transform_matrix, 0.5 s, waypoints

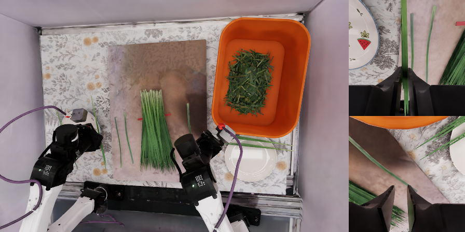R 323 -132 134, 36 -18 -92, -58 -81 -7, 21. L 296 274 140, 35 4 -94, 21 -98 4, 6. Camera 477 -119 872, -10 14 -99, 9 -98 -15
right matrix: 0.733 -0.578 0.358 0.323 -0.555 -0.813 -0.176 -0.132 0.393 -0.069 -0.917 0.134; gripper: 0.021
left matrix: 0.913 0.214 0.347 0.296 0.213 -0.976 0.041 0.274 0.348 0.036 -0.937 0.140; gripper: 0.006

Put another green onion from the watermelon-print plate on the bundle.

right matrix: 0.051 -0.976 0.210 0.314 -0.912 -0.131 -0.390 -0.297 0.408 -0.172 -0.897 0.125; gripper: 0.022
left matrix: 0.930 0.156 0.333 0.323 0.162 -0.987 0.010 0.114 0.330 0.045 -0.943 0.135; gripper: 0.005
